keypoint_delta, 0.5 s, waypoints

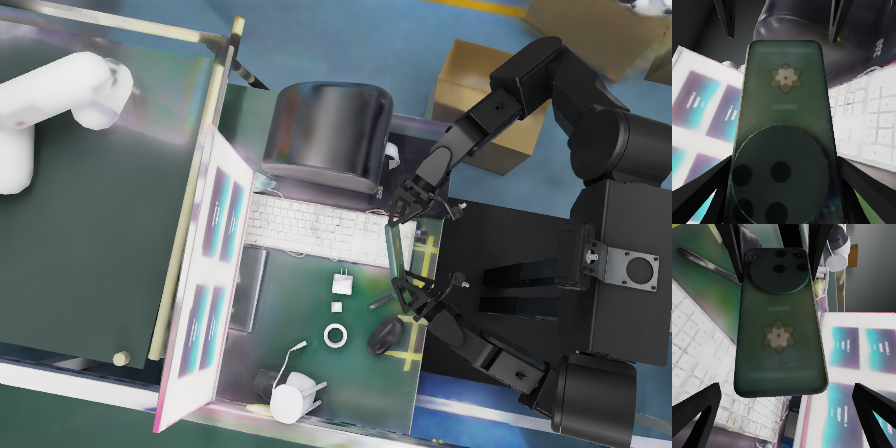R 145 1098 174, -55 38 -75, -34 -92 -21, 99. L 154 1136 48, -71 8 70, 36 90 26, 75. Camera 1260, 1 99 15, 100 -1 0

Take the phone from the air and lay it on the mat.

R501507478490473472429501588 L519501434453486445470590427
